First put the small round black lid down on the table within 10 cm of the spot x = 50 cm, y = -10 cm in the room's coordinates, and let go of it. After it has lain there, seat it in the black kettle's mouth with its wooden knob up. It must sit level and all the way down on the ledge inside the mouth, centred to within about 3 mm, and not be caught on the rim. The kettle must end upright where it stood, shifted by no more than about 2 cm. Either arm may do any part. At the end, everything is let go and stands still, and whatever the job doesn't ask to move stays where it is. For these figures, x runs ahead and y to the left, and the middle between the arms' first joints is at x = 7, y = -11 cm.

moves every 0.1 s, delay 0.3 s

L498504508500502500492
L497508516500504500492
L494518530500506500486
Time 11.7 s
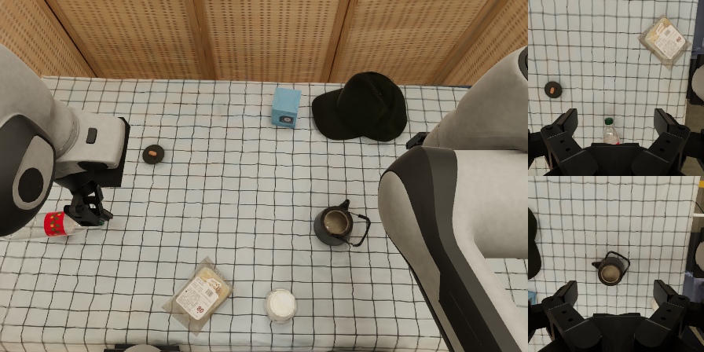C568 R562640298502600503499503400085e556559178 L436642301502600499500499400085e431558185

L492524539500506500492
L491534546500507501487
L490539548500508501493
L491544548500508500486
L490545546500508500492
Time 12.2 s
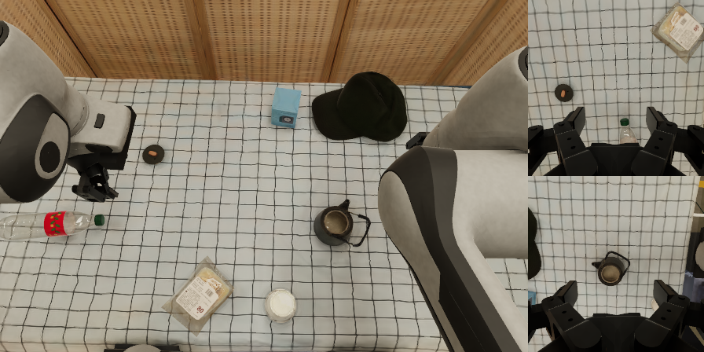C568 R562640298502600503499503400085e556559178 L433650314502600499490499400068e431553200

L491546543501508500486
L493548541501508500492
L493551538501508500486
L493552537500507500492
L495547531500506500491
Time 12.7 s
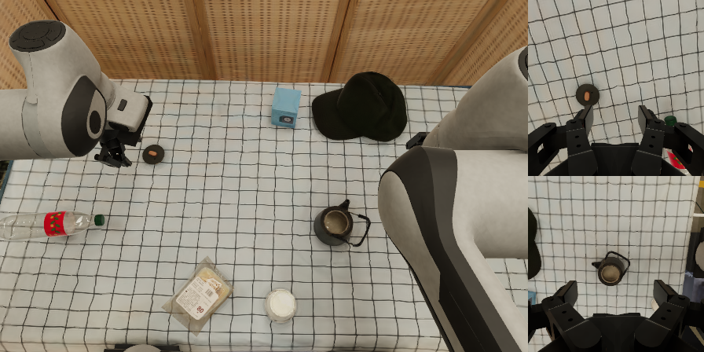C568 R562640298502600503499503400085e556559178 L429674337500600500475500403048e432552235

L495540525500505500500
L497527515
L498519510
L500508505
L500502502
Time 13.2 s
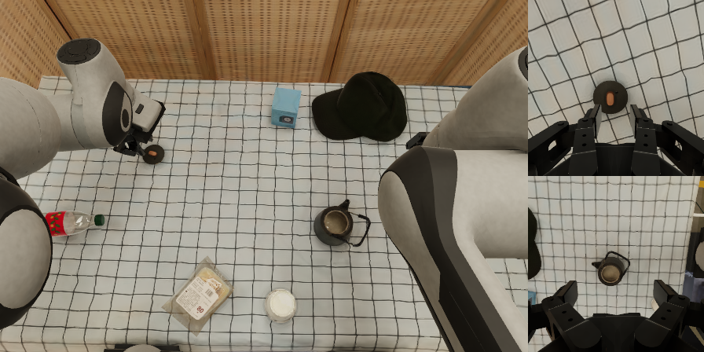C568 R562640298502600503499503400085e556559178 L426698352500600500464500407034e433561261

hold
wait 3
L501507500
L501514501
L500521502
L500523503
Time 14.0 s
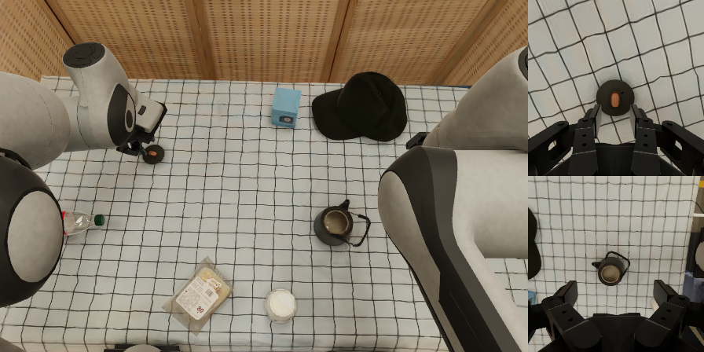C568 R562640298502600503499503400085e556559178 L426702354500600500464500407034e433564265

L500517503
L500512502
L500508501500501500494
L499507501500501500494
L500506502501500500468
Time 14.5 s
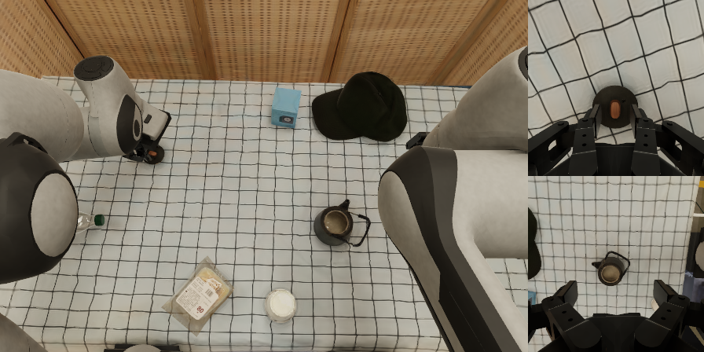C568 R562640298502600503499503400085e556559178 L426711354500600500464500407034e433568270

L500503502501500500472
L500502501500500500476
L500501500500500500485
L500501500500500500487
L500501500500500500487
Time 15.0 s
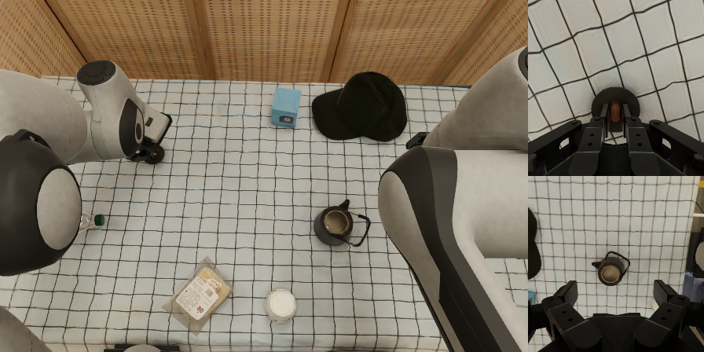C568 R562640298502600503499503400085e556559178 L426713354500600500463500407014e433569271

L501491500500500500487
L502481499
L505475497
L507478495
L505491497
L501499499
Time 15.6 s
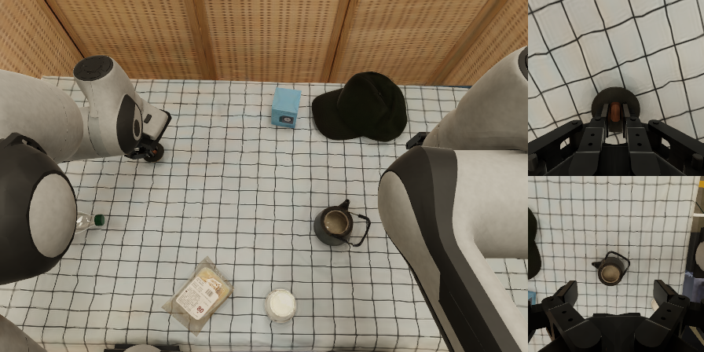C568 R562640298502600503499503400085e556559178 L426708354501600500463501407014e433567269

L498501500
hold
hold
hold
L507495497
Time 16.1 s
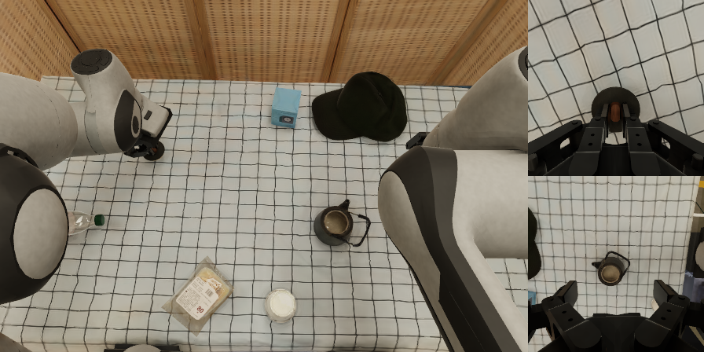C568 R562640298502600503499503400085e556559178 L428704353500600500463500407014e434564265

L515490493
L531485485
L540483480
L552487475
L557490472
L559495471
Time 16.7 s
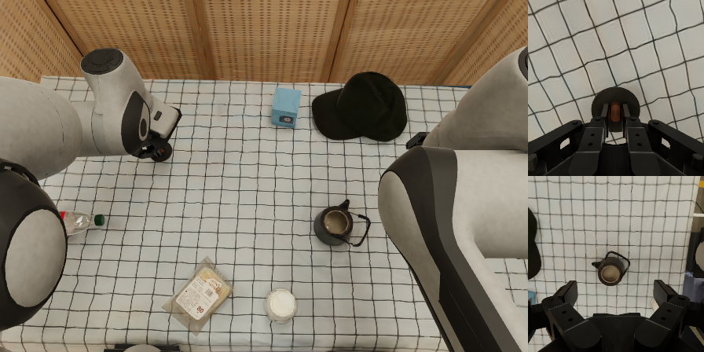C568 R562640298502600503499503400085e556559178 L437700349500600500463500407014e436562261

L558497472
L557503473
L557507473
L553515476
L548520478
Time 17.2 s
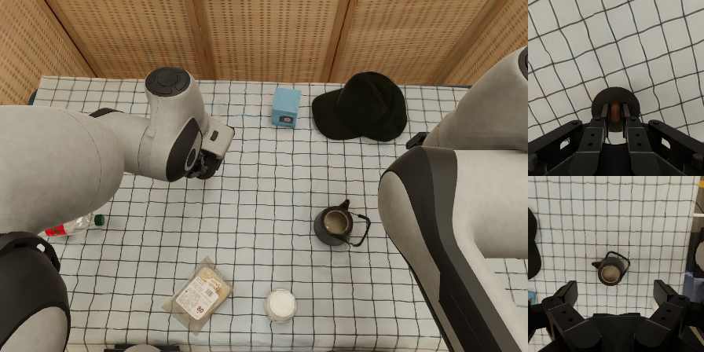C568 R562640298502600503499503400085e556559178 L467697335500600500463500407014e442557252

L533525486
L521525492
L508520498
L505516499
L503510500
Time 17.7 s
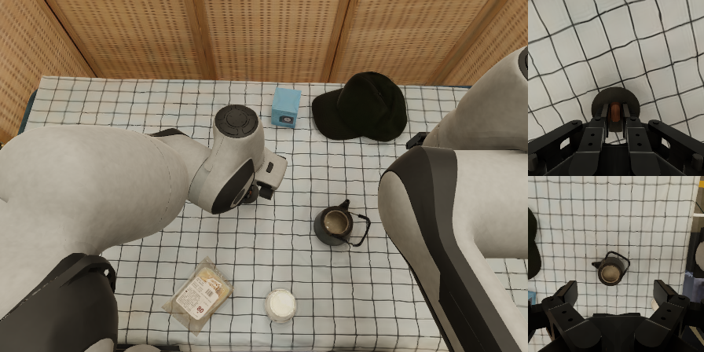C568 R562640298502600503499503400085e556559178 L491706323500600500463500407014e450560254

L501508501
L499505501
L500503501
hold
hold
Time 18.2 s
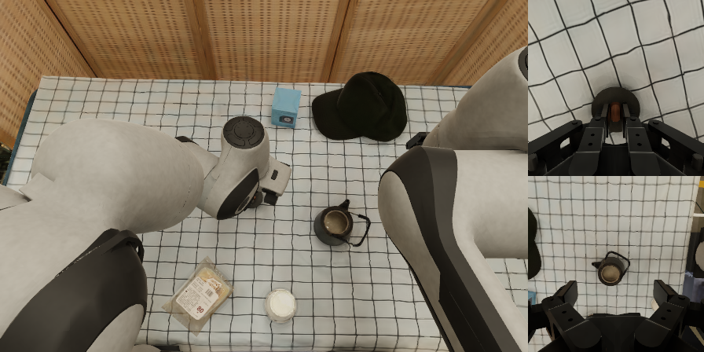C568 R562640298502600503499503400085e556559178 L493712322500600500463500407014e453563259

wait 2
L500501500500500500521
L500500500500500500521
L500500500500500500521
L500499500500500500512
R492503503500502500493 L499490500
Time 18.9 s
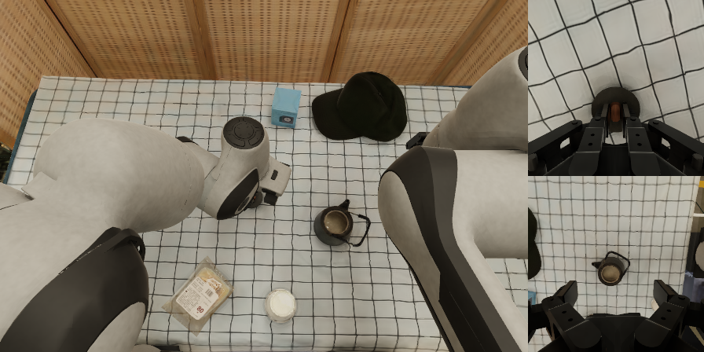C568 R562640298502600503499503400085e556558178 L493713322500600500463500407018e453563259

R483506506500503500493 L499481500
R468515511500504500488 L493464497
R459520515499506501493 L487454494
R451528517499506501489 L474448490
R448532519499506501493 L466448489
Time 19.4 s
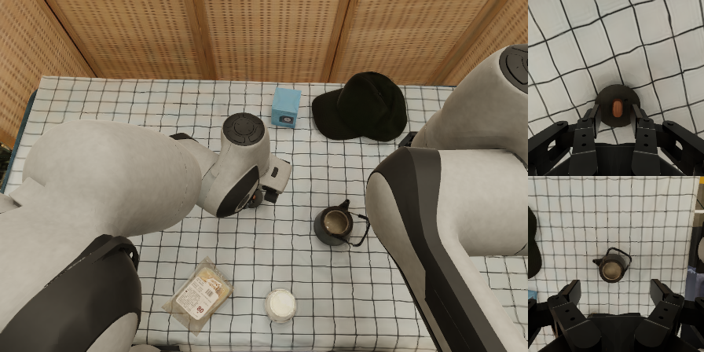C568 R557642300503600503495503400076e556557180 L492708323500600501463501407035e451561255

R448536519500507500489 L456454486
R450538519500508500493 L452459485
R452540519500508501489 L447466483
R452541518499507501493 L446469483
R454544517499507501489 L444473483
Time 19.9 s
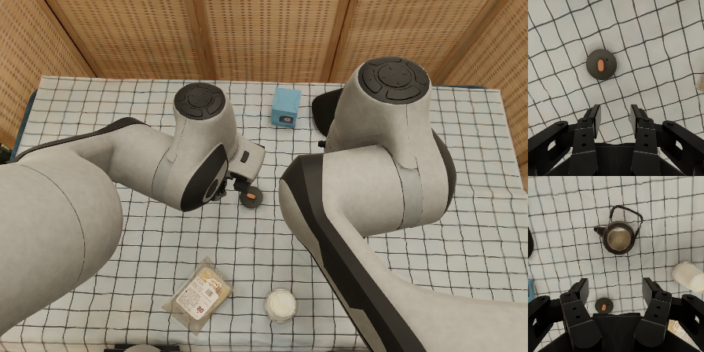C568 R532658308502600501483502401059e553552199 L476683319500600501464501407035e439552232

R455545517500507500493 L443476483
R458547517500506500488 L449482484
R460548516500506500493 L456486486
R467544514500505500494 L471491490
R473539512500504500500 L480493493
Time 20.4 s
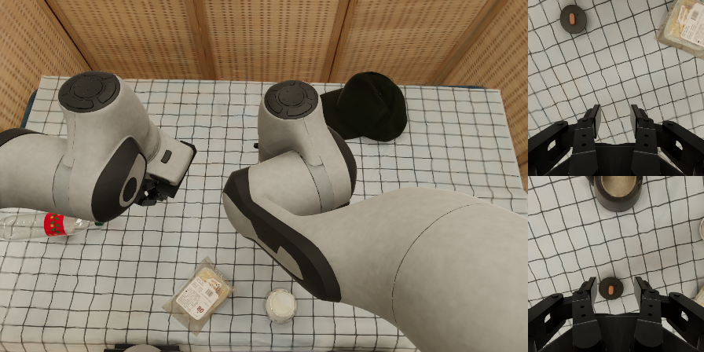C568 R508681317500600500470500404041e549552228 L447669312500600501464501407035e429551209

R483527508 L492497495
R488519506 L497499497
R496508503 L500500498
R498502502
hold
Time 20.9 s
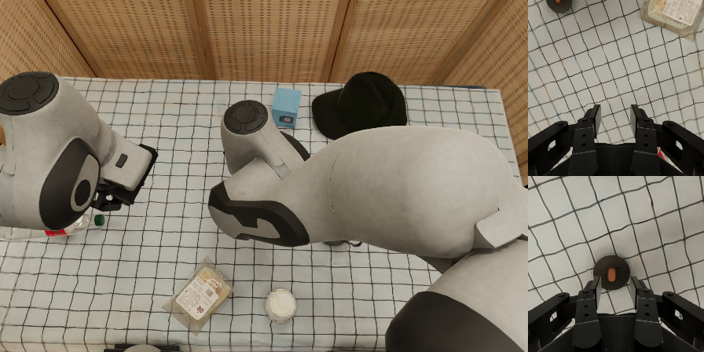C568 R493700322500600499464499407034e545560252 L435665309500600500464500407035e426552201

hold
hold
hold
hold
hold
hold
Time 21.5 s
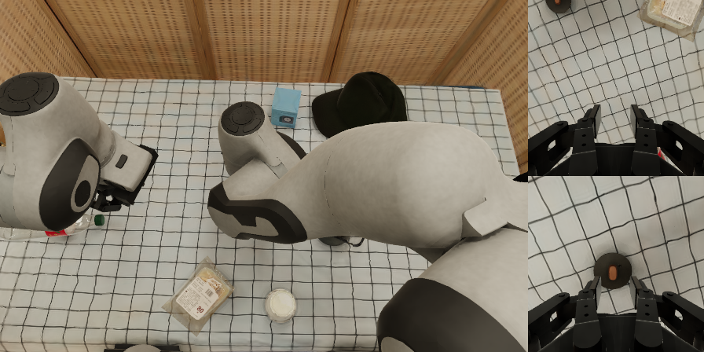C568 R493701323500600500464500407034e545562254 L436665309500600500463500407035e426552201

R500507501
R500514503
R499521504
R499522504
R499516502
R499512501
R499508501501500500494
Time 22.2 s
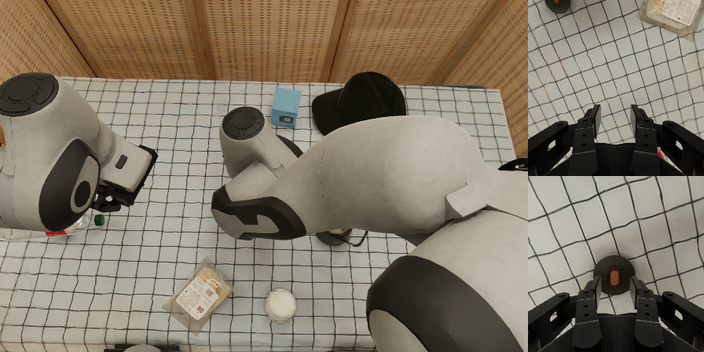C568 R493707323500600499464499407034e544564258 L435665309500600500463500407035e427552201

R499508501500500500494
R499505501500500501469
R499503501500500501472
R500501501500500501476
R500501500500500500486
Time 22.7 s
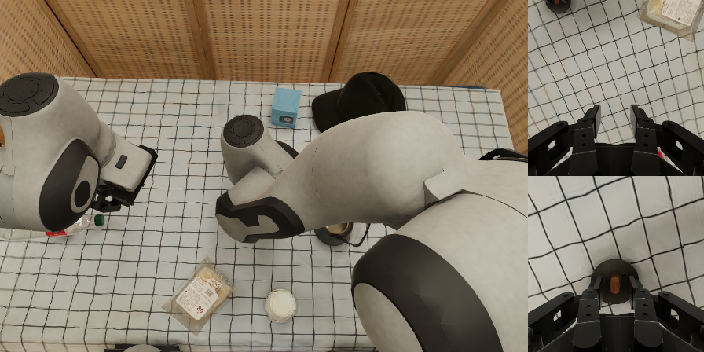C568 R493712323501600500464500407025e543567261 L435665309500600500463500407035e427552201

R500501500500500500487
R500501500500500500487
R501491499500500500487
R502481499
R506475497
R508477496
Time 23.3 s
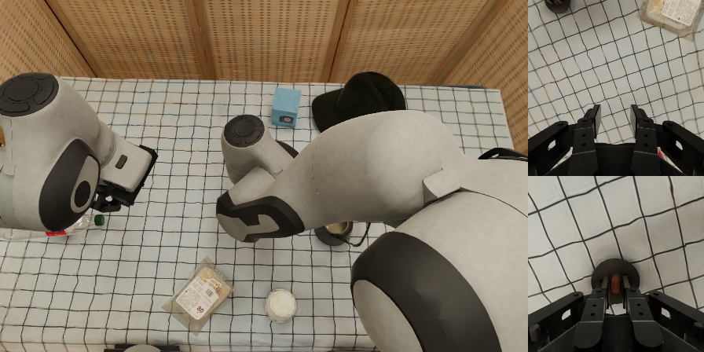C568 R493712324500600500464500407013e543566261 L435665309500600500463500407035e427552201

R505490496
R501497498
hold
hold
hold
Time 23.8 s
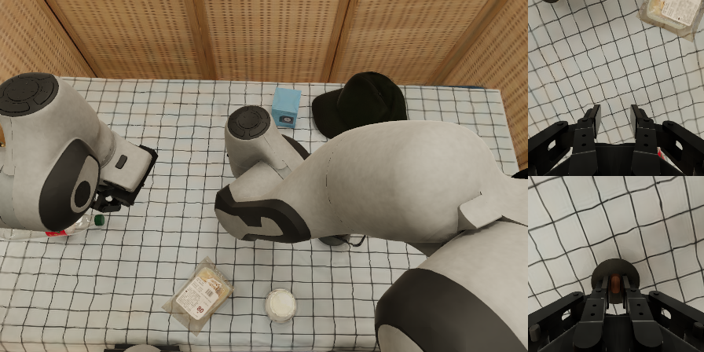C568 R495704323500600500464500407013e545562255 L435665309500600500463500407035e427552201

hold
R505492499
R511484497
R525471491
R534466485
R547468480
R554472477
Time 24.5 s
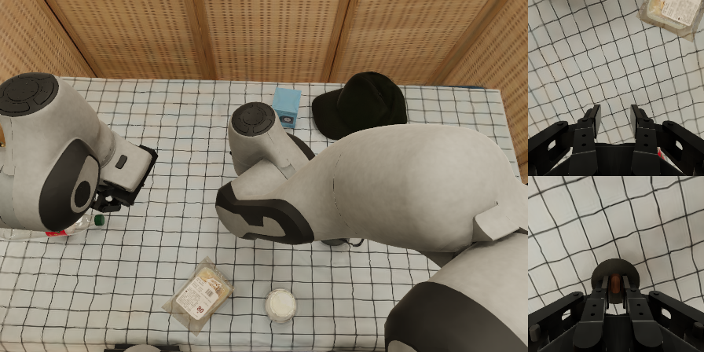C568 R498700322500600500464500407013e546560250 L435665309500600500463500407035e427552201

R560481476
R561487476
R554496479
R547501481
R531504488
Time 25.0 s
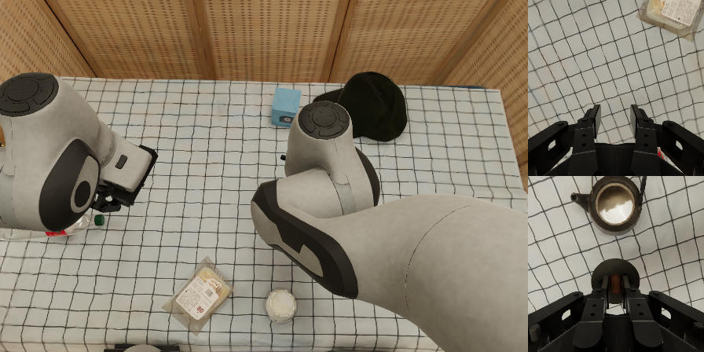C568 R524686312500600500464500407013e550551225 L435665309500600500463500407035e427552201

R521505492
R508503497
R503501499
hold
hold
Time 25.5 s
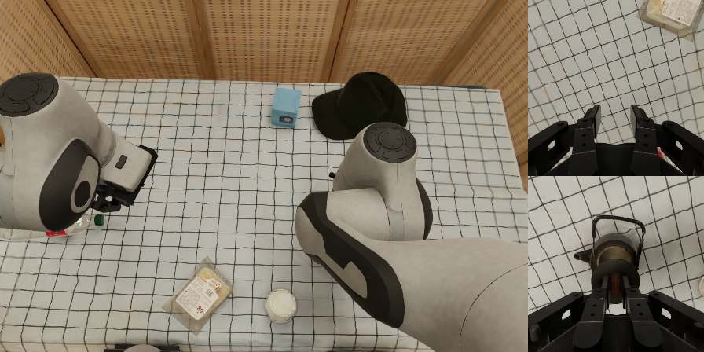C568 R543687304500600499464500407013e552550215 L435665309500600500463500407035e427552201

R502506500
R504514500
R504522500
R503524501
R501519501
R500515501
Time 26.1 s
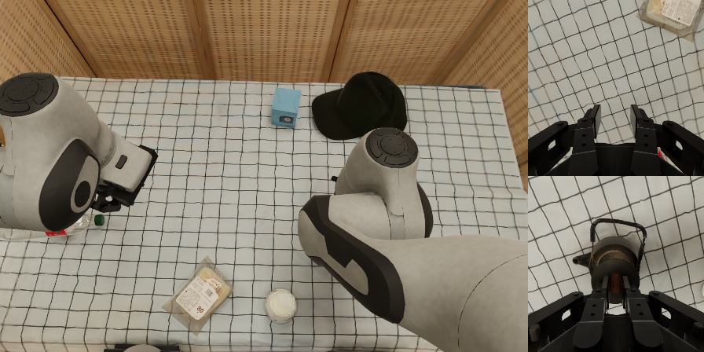C568 R544691304500600500464500407013e553550218 L435665309500600500463500407035e427552201

R500511501
R500510501
R501508501
R501507501
R500505501
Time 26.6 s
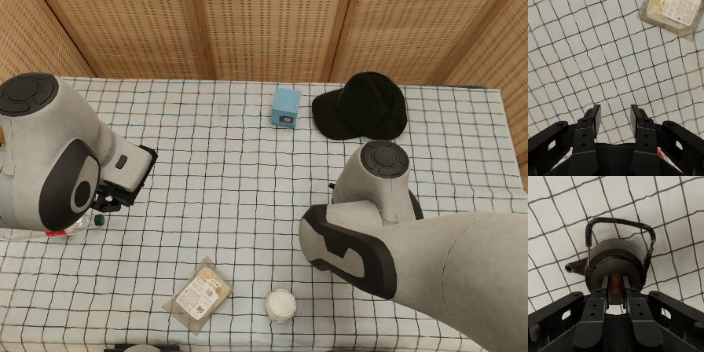C568 R544699304500600500464500407013e554551228 L435665309500600500463500407035e427552201

R500504501
R500503501
hold
hold
hold
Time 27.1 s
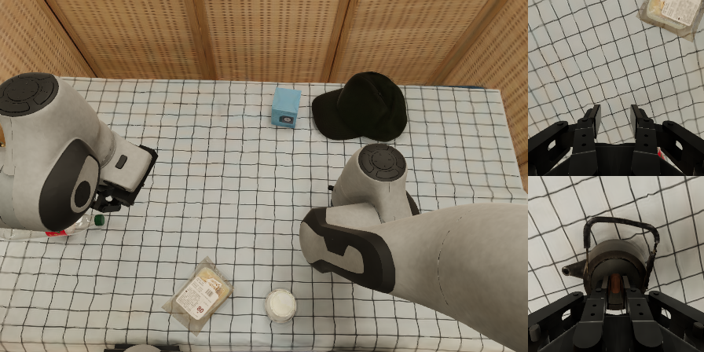C568 R544702304500600500464500407013e554552231 L435665309500600500463500407035e427552201

hold
R500500500500500500521
R500499500500500500521
R500499500500500500520
R500499500500500500511
R500491500
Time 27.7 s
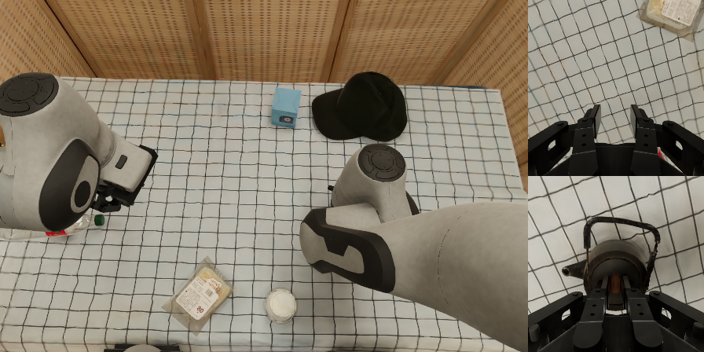C568 R544702304500600500464500407018e554552231 L435665309500600500463500407035e427552201

R500483500
R500468499500500500540
R499460497500500500540
R499458497499500501540
R499460498499500501538
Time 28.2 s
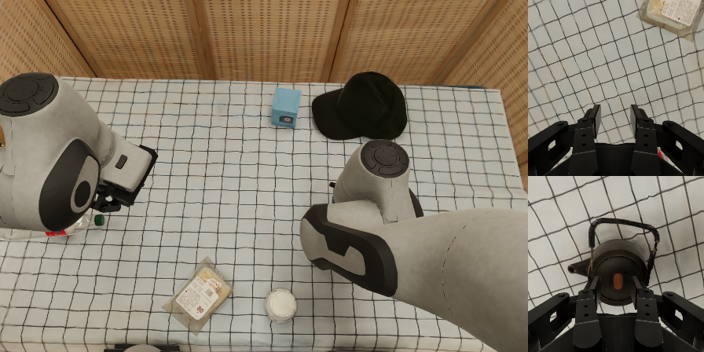C568 R545697305500600500464500407036e554551226 L435665309500600500463500407035e427552201

R499472499499500501529
R498480498500500500520
R498492497500500500511
R499497498
hold
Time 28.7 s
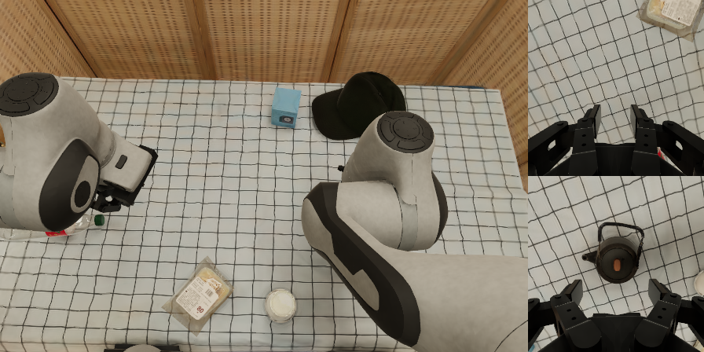C568 R545679305500600500464500407078e552550207 L435665309500600500463500407035e427552201

hold
hold
hold
hold
hold
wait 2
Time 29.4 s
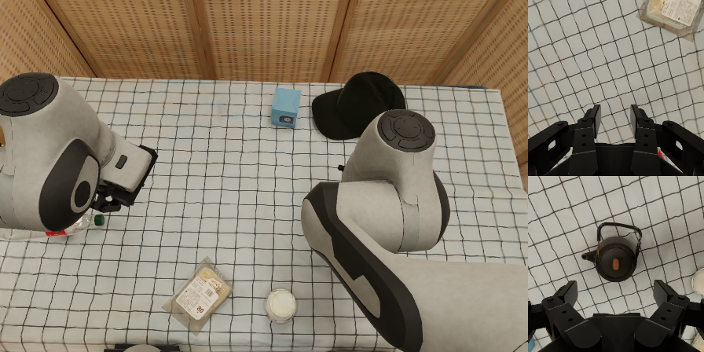C568 R544678304500600500464500407085e552551206 L435665309500600500463500407035e427552201

hold
hold
hold
hold
hold
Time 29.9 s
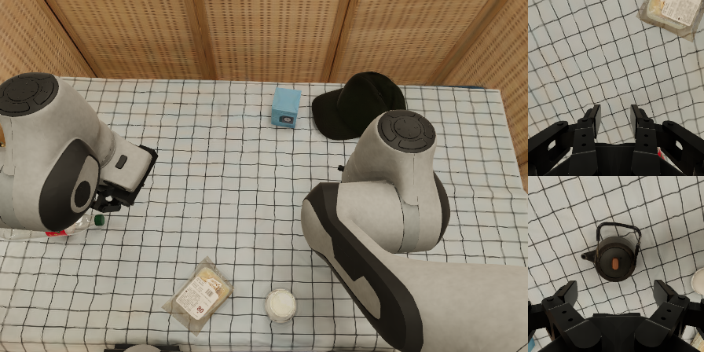C568 R544678304500600500463500407085e552551205 L435665309500600500463500407035e427552201

hold
hold
hold
hold
hold
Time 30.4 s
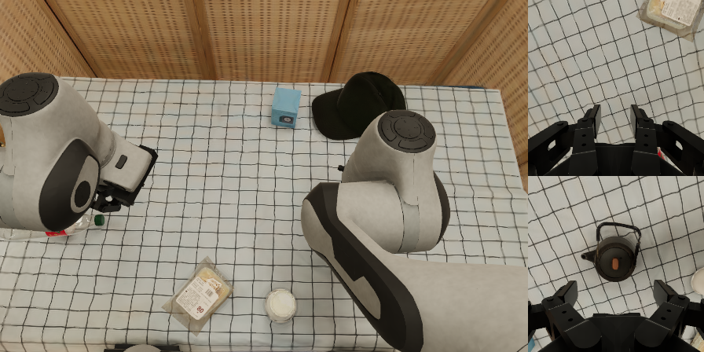C568 R544678304500600500463500407085e552551205 L435665309500600500463500407035e427552201

done
